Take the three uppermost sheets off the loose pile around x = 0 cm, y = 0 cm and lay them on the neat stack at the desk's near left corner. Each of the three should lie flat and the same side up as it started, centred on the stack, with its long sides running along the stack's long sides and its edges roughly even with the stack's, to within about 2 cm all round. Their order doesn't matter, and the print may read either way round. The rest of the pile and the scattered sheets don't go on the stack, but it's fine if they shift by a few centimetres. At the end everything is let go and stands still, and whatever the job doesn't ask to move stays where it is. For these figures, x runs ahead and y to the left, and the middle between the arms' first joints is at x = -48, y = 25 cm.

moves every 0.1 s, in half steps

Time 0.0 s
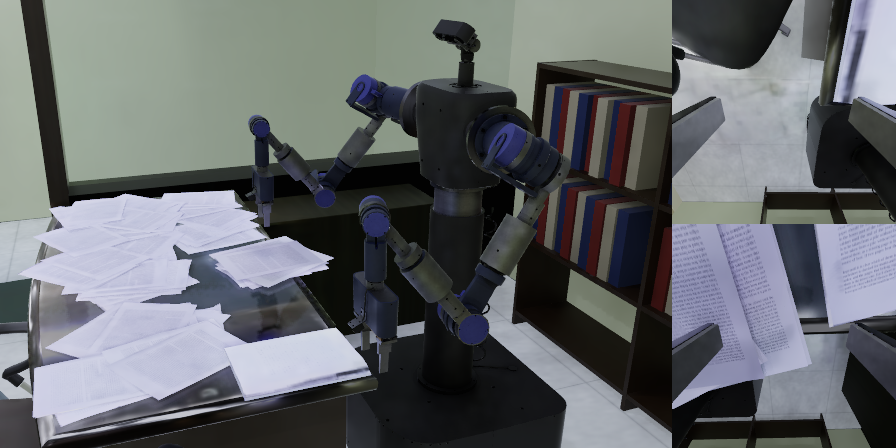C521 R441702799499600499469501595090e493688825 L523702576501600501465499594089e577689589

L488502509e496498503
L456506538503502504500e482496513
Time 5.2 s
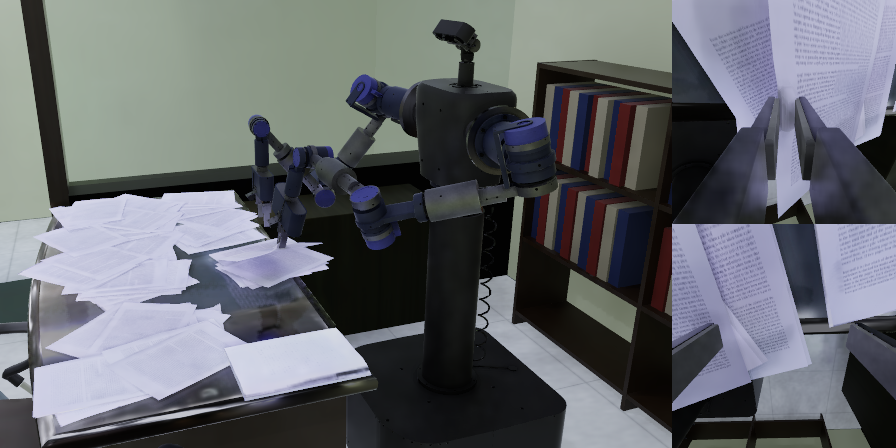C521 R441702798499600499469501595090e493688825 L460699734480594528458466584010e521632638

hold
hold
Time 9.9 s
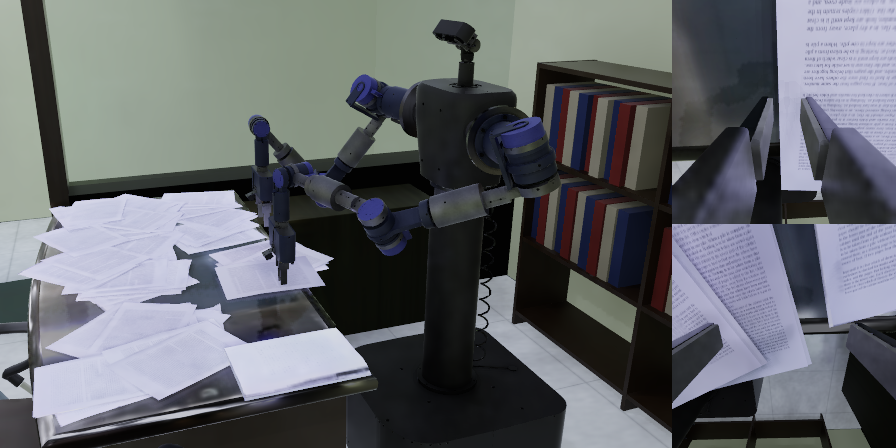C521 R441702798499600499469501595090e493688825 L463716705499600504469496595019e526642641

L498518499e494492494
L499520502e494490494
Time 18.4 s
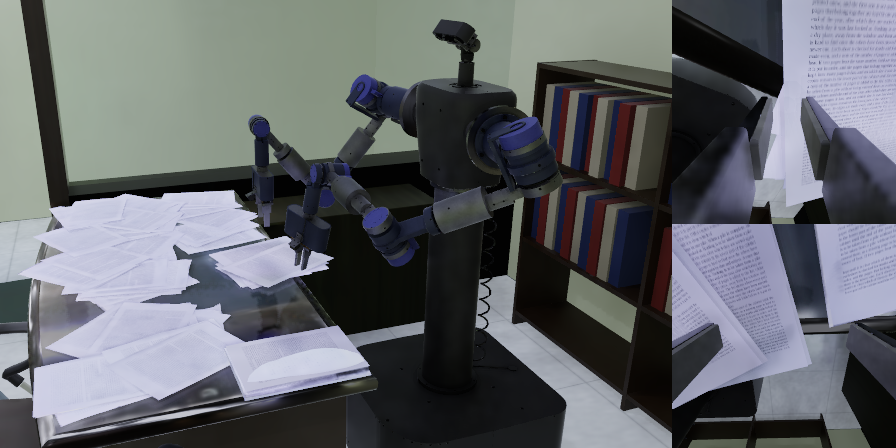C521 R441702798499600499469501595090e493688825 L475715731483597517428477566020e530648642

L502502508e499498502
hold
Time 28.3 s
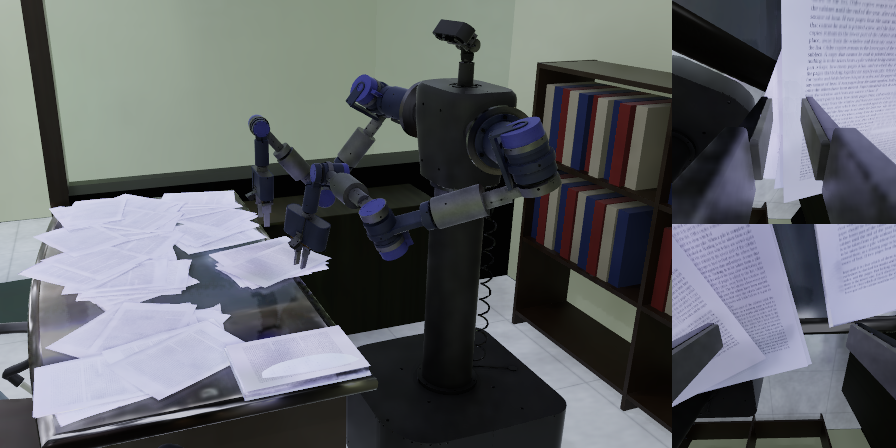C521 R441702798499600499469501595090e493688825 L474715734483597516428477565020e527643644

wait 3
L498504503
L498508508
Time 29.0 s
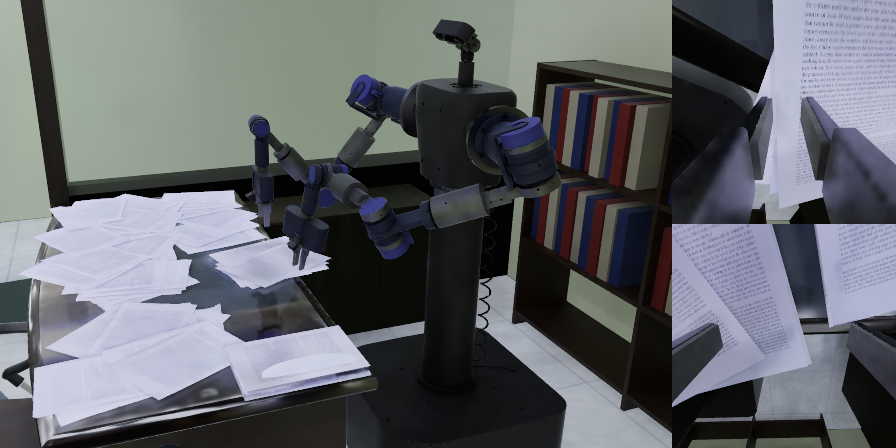C521 R441702798499600499469501595090e493688825 L473717735482597516427476565020e528642645

L496524503e493488496
L498512499502500501480
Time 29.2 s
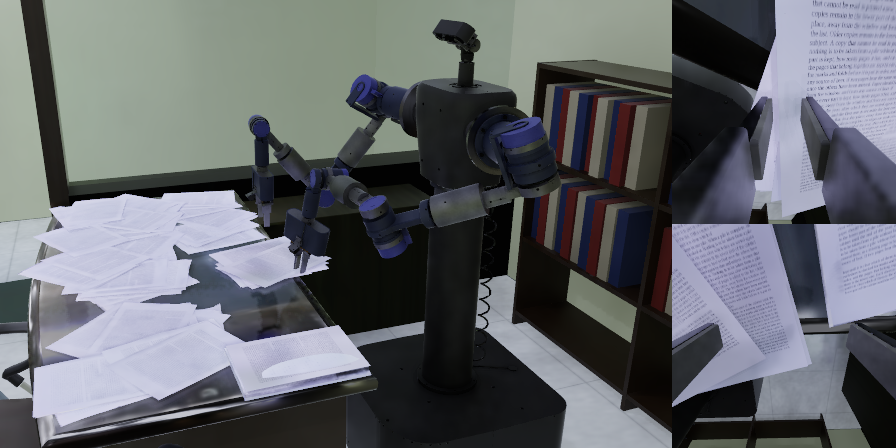C521 R441702798499600499469501595090e493688825 L474720736483597517428476565015e527641646

L498502499502500501480
L500500500500500500490
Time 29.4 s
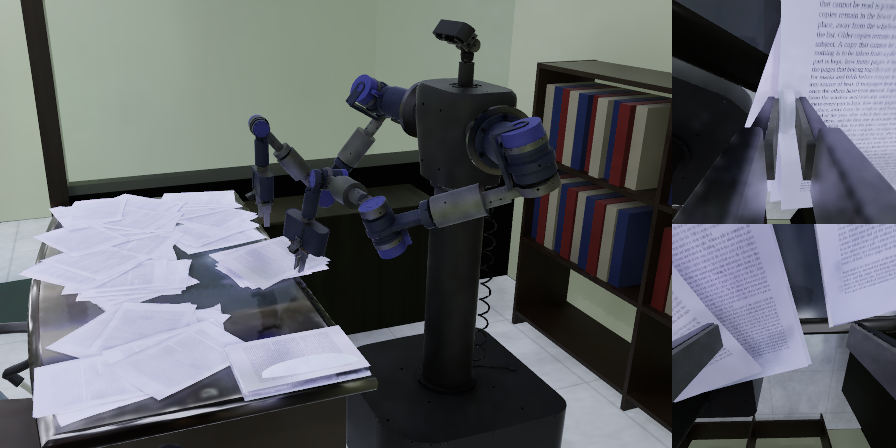C521 R441702798499600499469501595090e493688825 L473720736483597517428476565010e527641645

L500500500500500500490
L500500500500500500490
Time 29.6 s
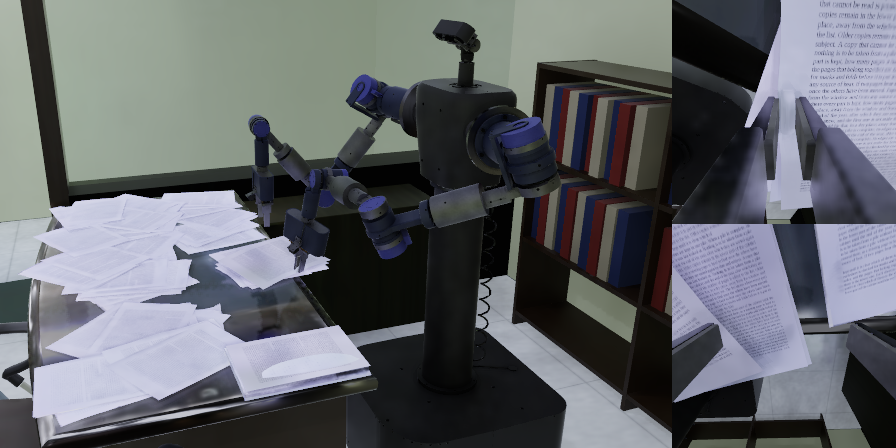C521 R441702798499600499469501595090e493688825 L473720736483597517428476565010e527641645

L501472498
L504444497
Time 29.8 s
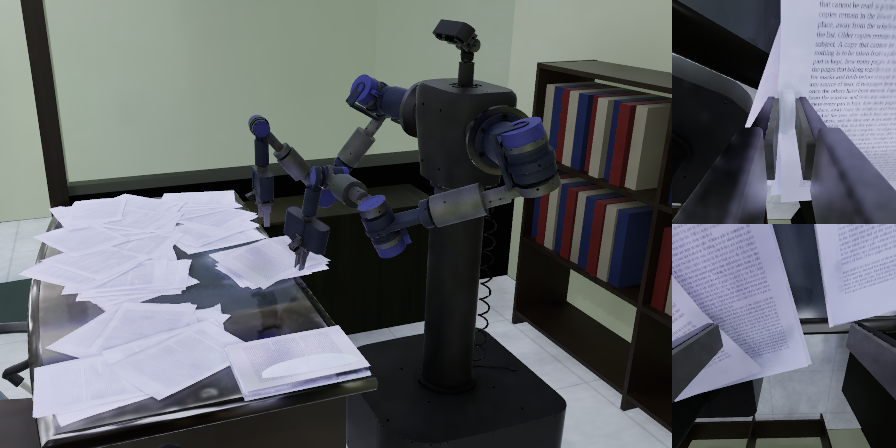C521 R441702798499600499469501595090e493688825 L474716736483597517428476565010e526640644

L508420493
L512408486
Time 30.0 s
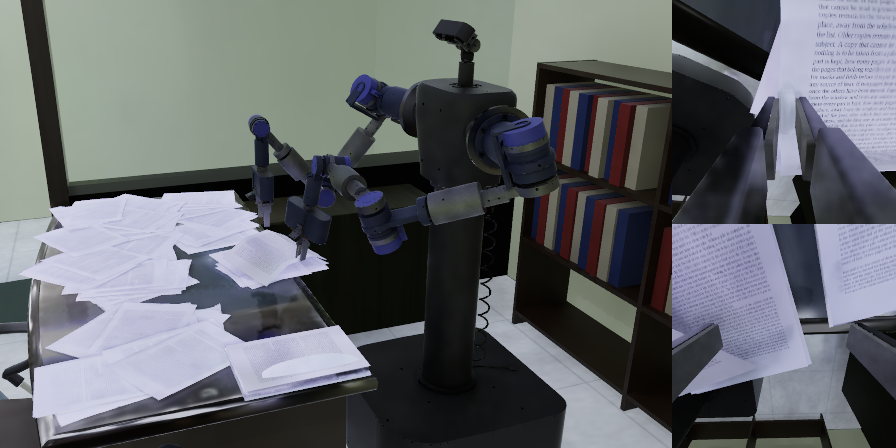C521 R441702798499600499469501595090e493688825 L475707735483597517428476565010e524636642

L506446490e480462482
L501486498e490476492
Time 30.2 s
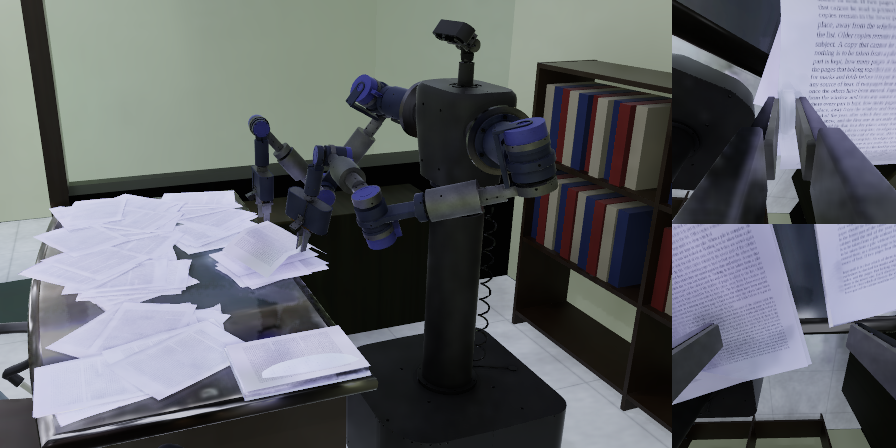C521 R441702798499600499469501595090e493688825 L475702734482597517428475565010e522633641

hold
hold
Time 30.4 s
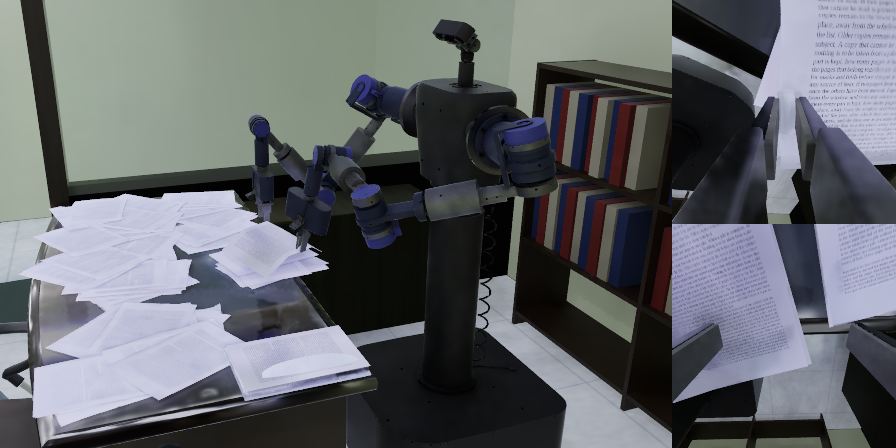C521 R441702798499600499469501595090e493688825 L475702734482597517428475565010e522632640

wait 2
L498500495e501500498
L494498485498504499490e500506491
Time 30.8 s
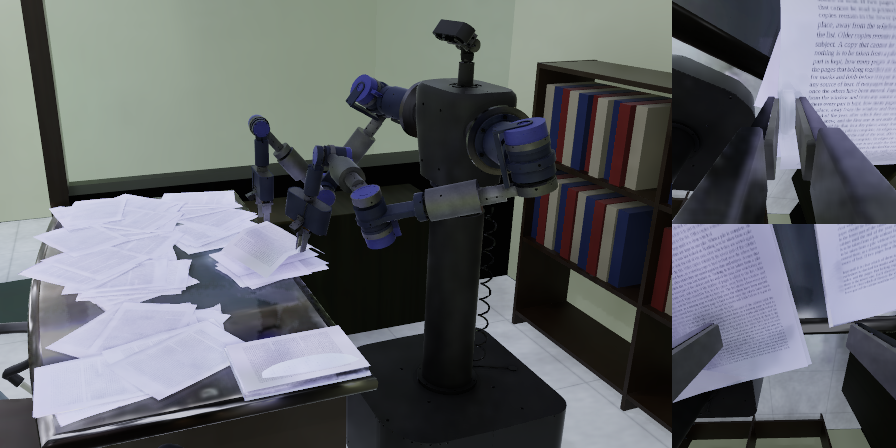C521 R441702798499600499469501595090e493688825 L475702733482597517429476566010e522632640

L491494470498508499490e502514480
L488492455498510499490e501522466
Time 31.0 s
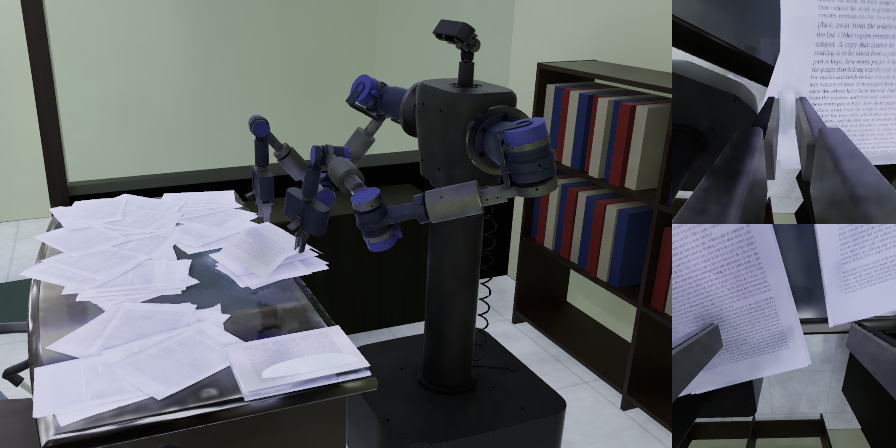C521 R441702798499600499469501595090e493688825 L474701729483597517431476568010e522634637

L484492438499512497490e504530456
L479490422499514497490e506536448
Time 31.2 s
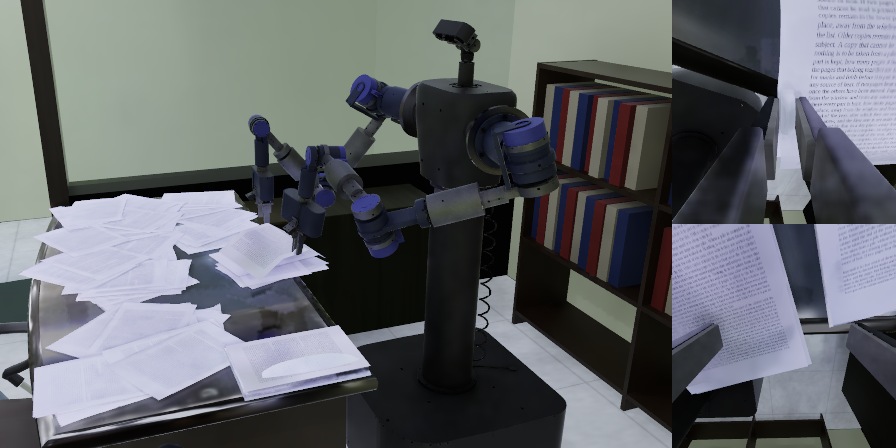C521 R441702798499600499469501595090e493688825 L472700722485597517435477572010e522638632

L476490407499516497490e510540441
L474490390498516499490e514544434
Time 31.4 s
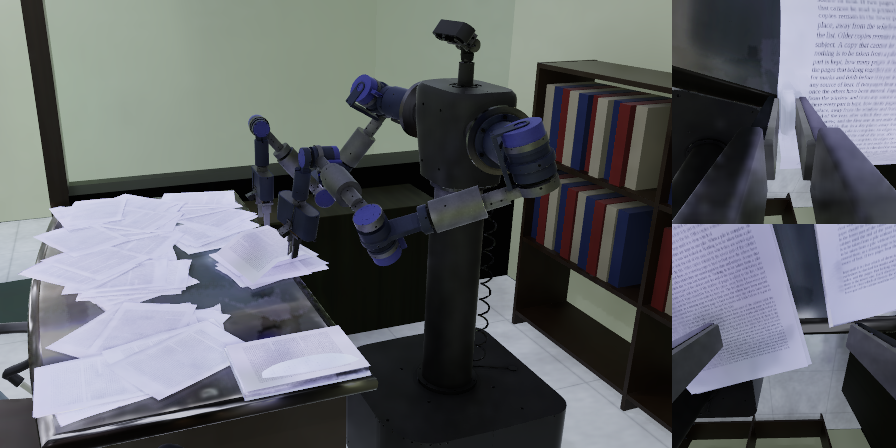C521 R441702798499600499469501595090e493688825 L470699711487598518440478577010e523642625

L475494372497516498490e518546430
L476496357497516498490e525548427
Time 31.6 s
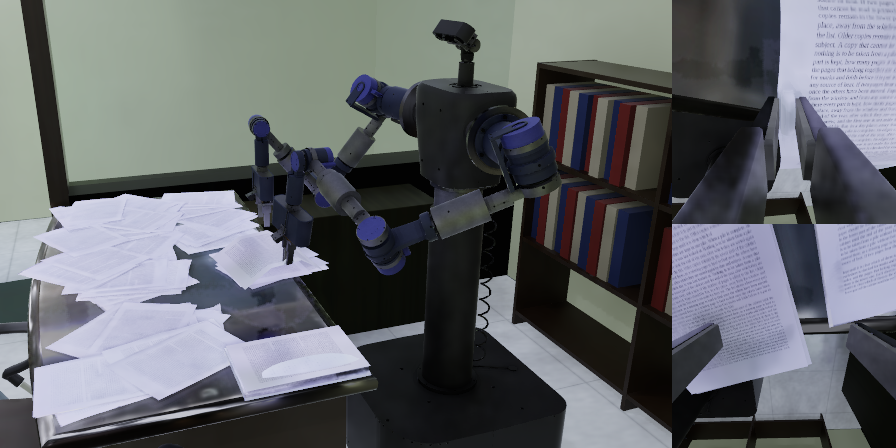C521 R441702798499600499469501595090e493688825 L467698697489598517445479581010e526647617

L480498342497514498490e531550423
L486500328495514497490e536550422
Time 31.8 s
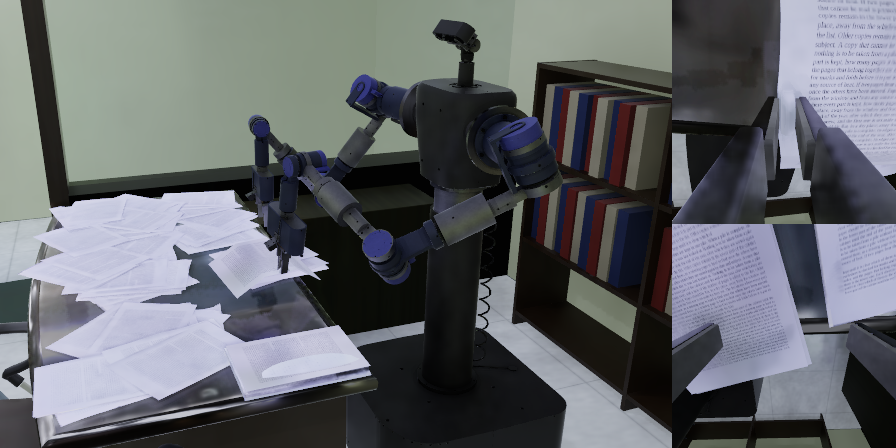C521 R441702798499600499469501595090e493688825 L465697679490598516451481585010e529653609

L496502317494512499490e543548423
L506504311494510499490e548548421
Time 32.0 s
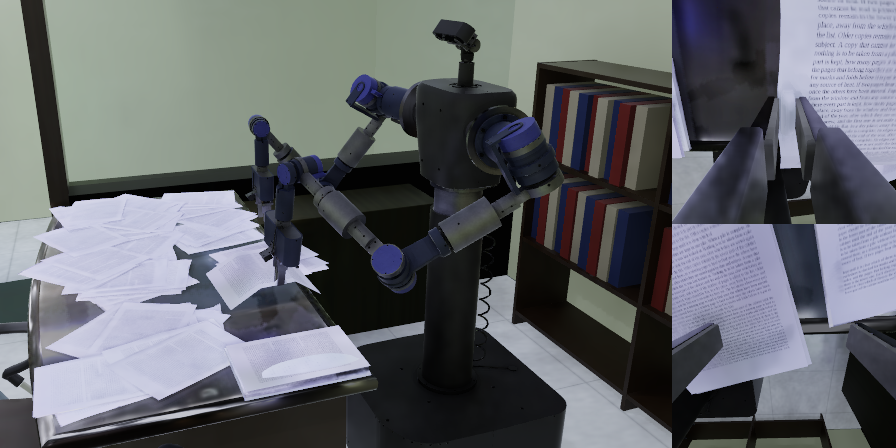C521 R441702798499600499469501595090e493688825 L464697664491598515454483587010e532656603

L519506309493510496490e551542425
L529506311493508496490e552538431
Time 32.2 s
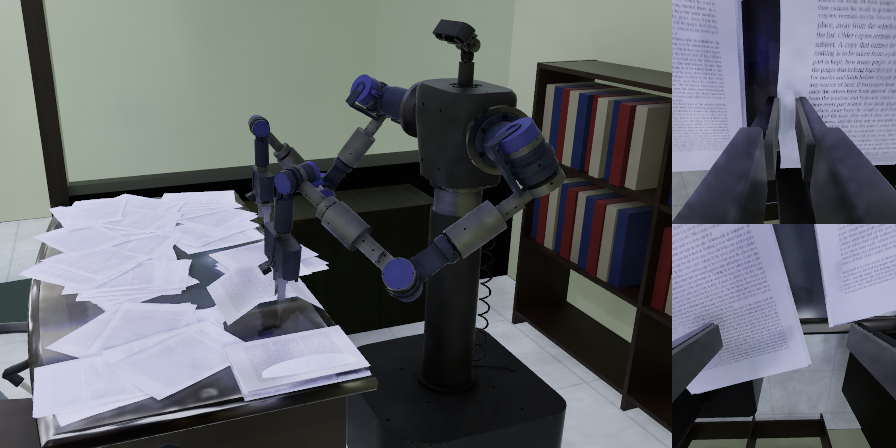C521 R441702798499600499469501595090e493688825 L467698638493599512459486590010e539662593

L539506318493506496490e555534434
L548504330493506496490e554528440
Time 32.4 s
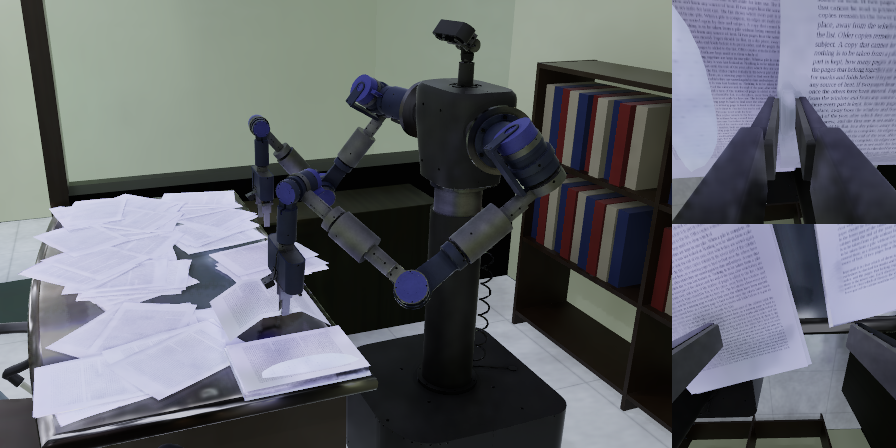C521 R441702798499600499469501595090e493688825 L471698619495599510462489592010e545665586

L554502345493506496490e550524447
L556500362493504496490e546518454
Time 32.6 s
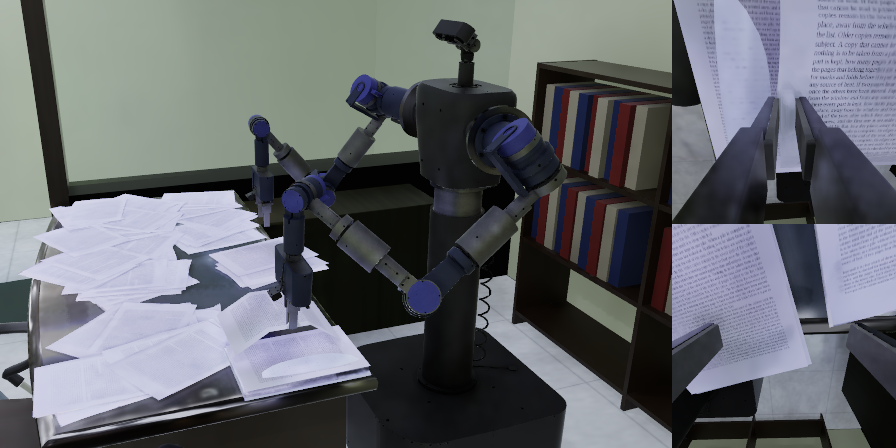C521 R441702798499600499469501595090e493688825 L477698603496600507464492593010e550668581

L552498385494502494490e539514462
L545498411496502495490e530510471
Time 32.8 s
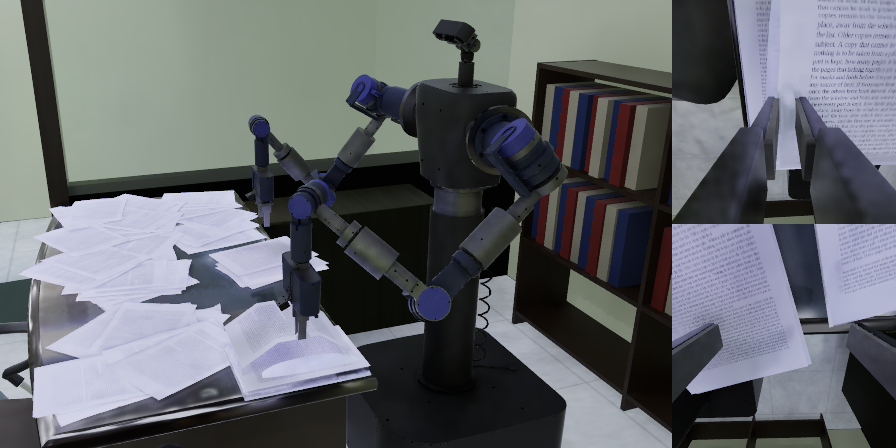C521 R441702798499600499469501595090e493688825 L483698591498600505465495594010e554669577

L533498436e523508479
L520500463498500499490e514504487
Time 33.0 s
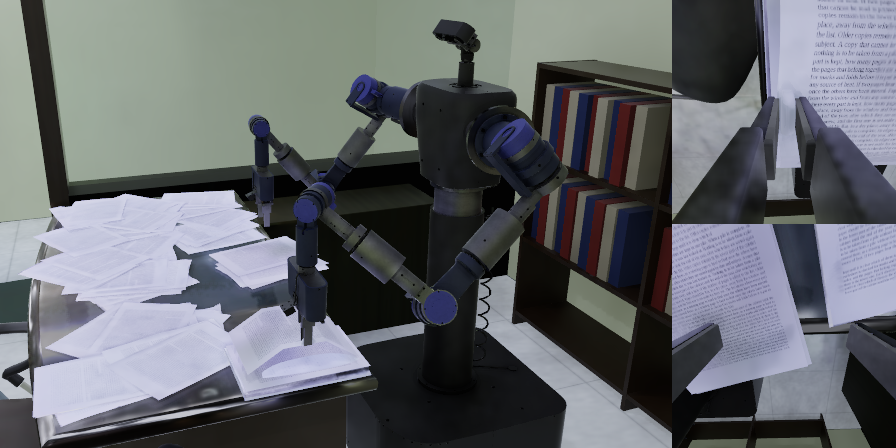C521 R441702798499600499469501595090e493688825 L486697585498600504465495594010e556670575

L508500486e505500496
hold
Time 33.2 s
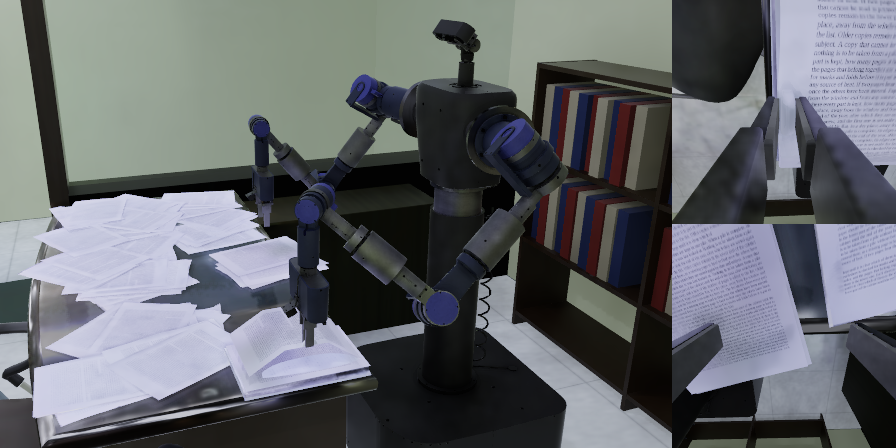C521 R441702798499600499469501595090e493688825 L486697584499600504465496594010e557670575

hold
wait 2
L499536502e512512502
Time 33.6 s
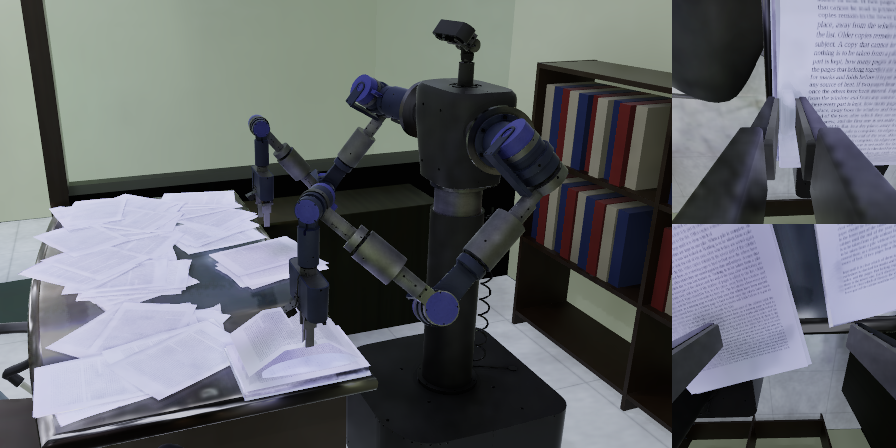C521 R441702798499600499469501595090e493688825 L486699584498600504465496594010e558671575

L499604502e543534505
L504616500e550536505
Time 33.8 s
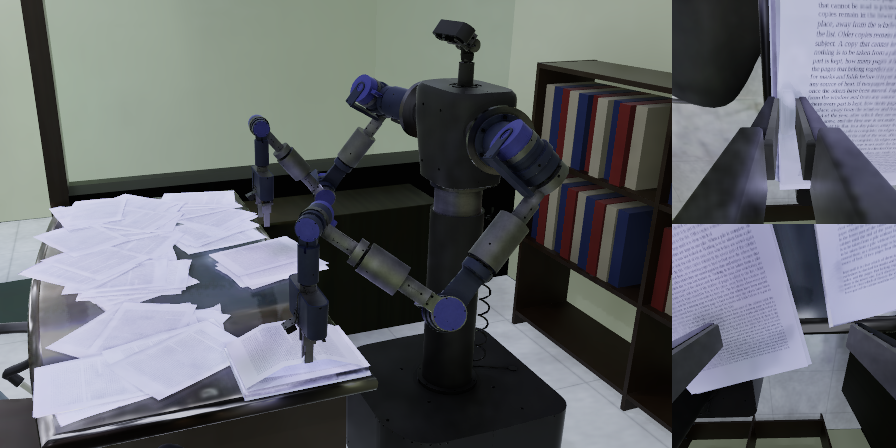C521 R441702798499600499469501595090e493688825 L486711584499600504465496594010e562674575

L507558499e524516502
L500510500
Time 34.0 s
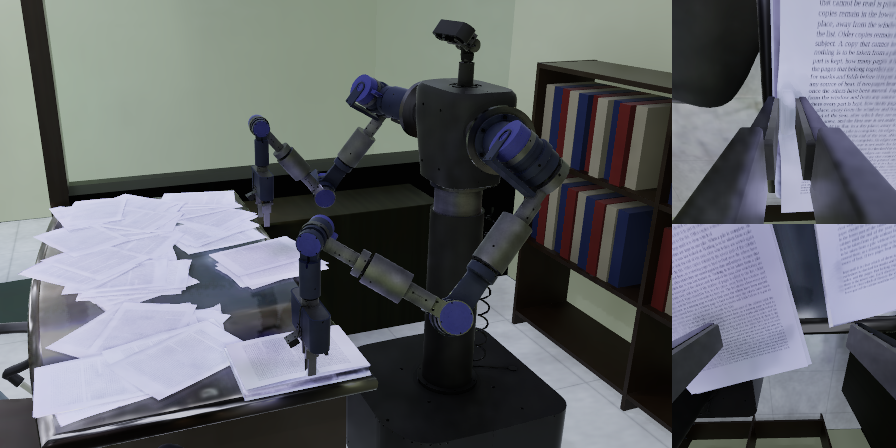C521 R441702798499600499469501595090e493688825 L487716584499600504465496594010e565676575

hold
hold
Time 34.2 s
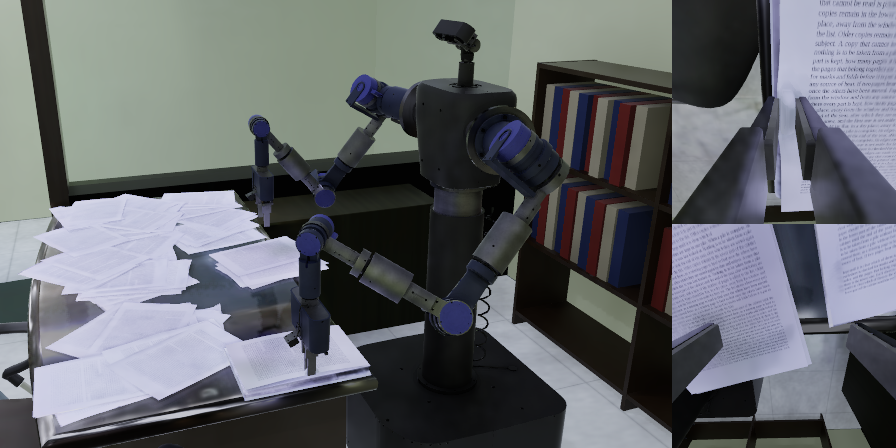C521 R441702798499600499469501595090e493688825 L487715584499600504465496594010e565676575

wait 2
L501504503
L502508508500498500490
L502504505500498500514
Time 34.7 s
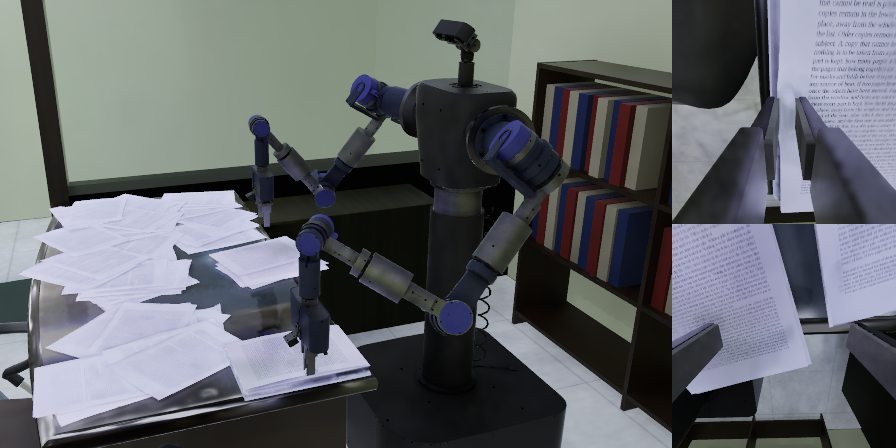C521 R441702798499600499469501595090e493688825 L487716584499600504465496593014e565676575

L499502502500500500510
hold
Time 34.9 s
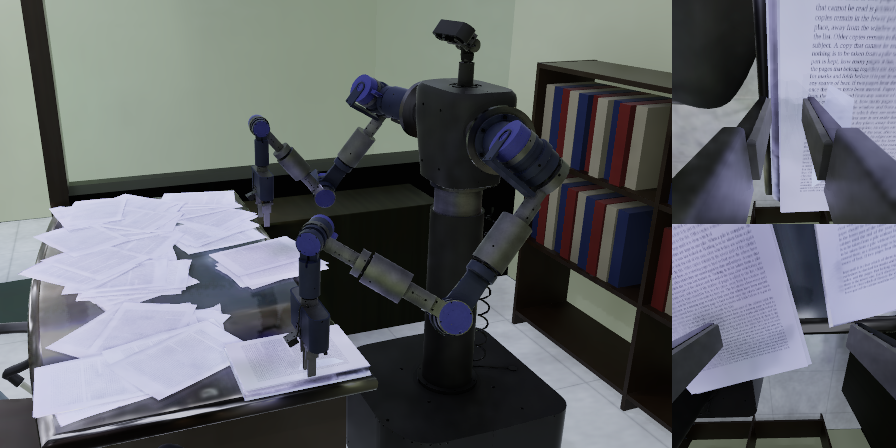C521 R441702798499600499469501595090e493688825 L487716585499600504465496593021e565676575

hold
hold
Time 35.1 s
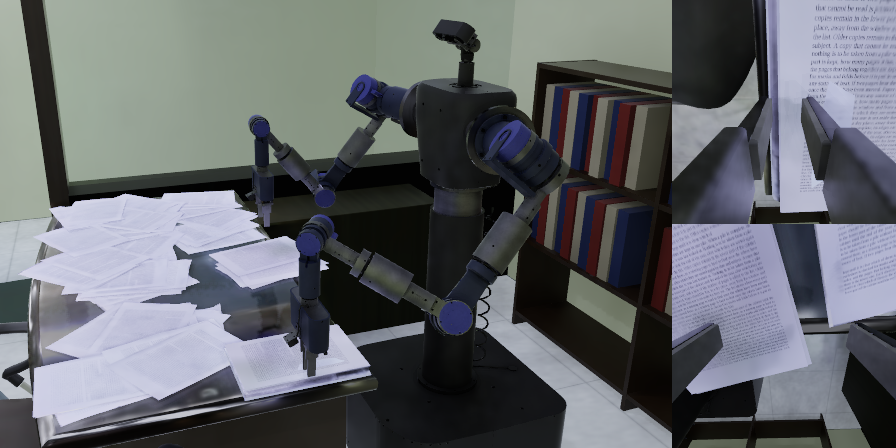C521 R441702798499600499469501595090e493688825 L487716585499600504465496593020e565676575

hold
hold
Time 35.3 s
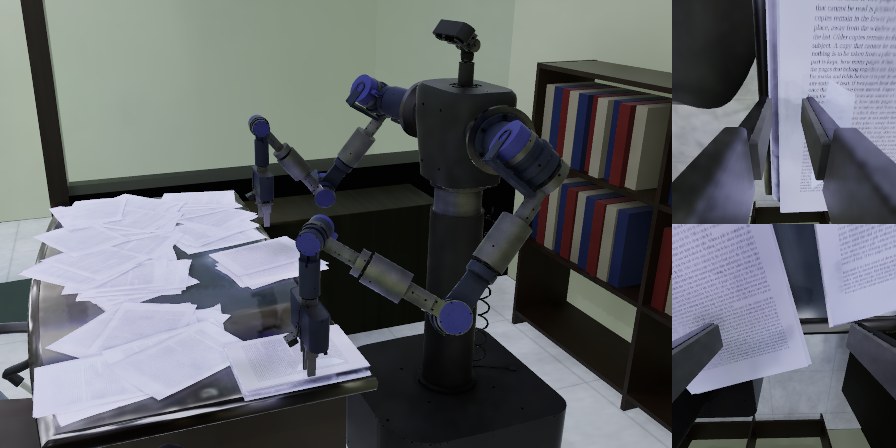C521 R441702798499600499469501595090e493688825 L487716585499600504465496593020e565676575

L500476500
L500452500
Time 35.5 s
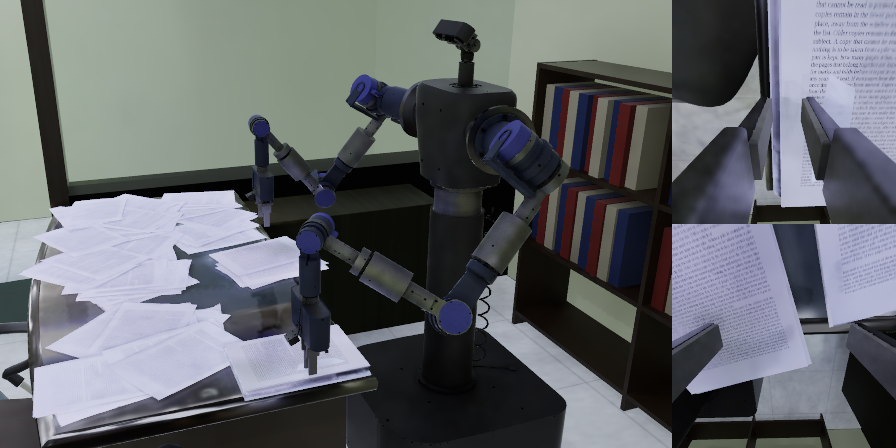C521 R441702798499600499469501595090e493688825 L487715585499600503465497593020e565676575

L500432500500500500540
L500420500500500500540
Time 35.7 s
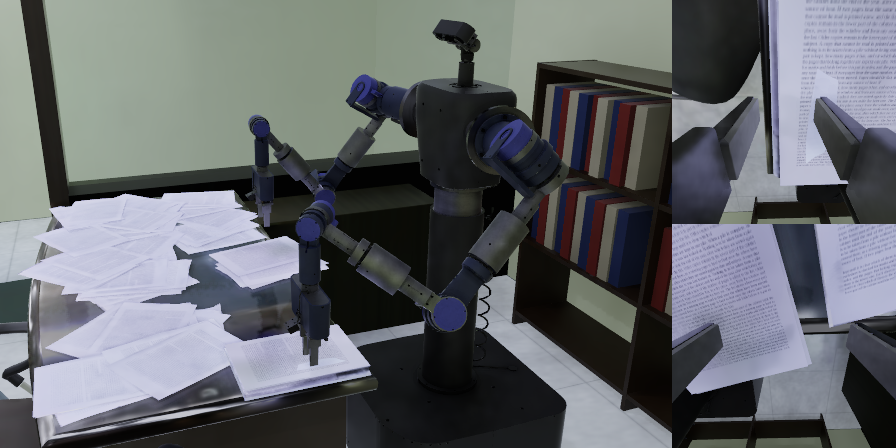C521 R441702798499600499469501595090e493688825 L487705585500600503465497594049e560673575

L498416499500500500540
L496418500500500500530
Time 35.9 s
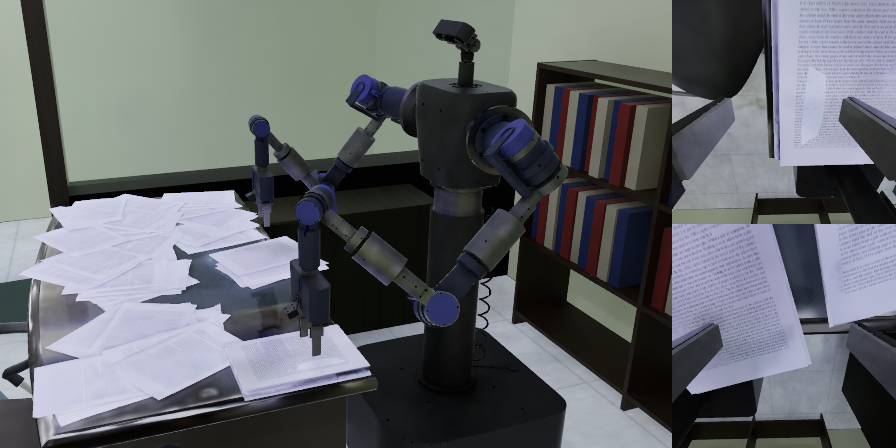C521 R441702798499600499469501595090e493688825 L487696585500600503465497594081e556670575

L497454501500500500514
L498488499
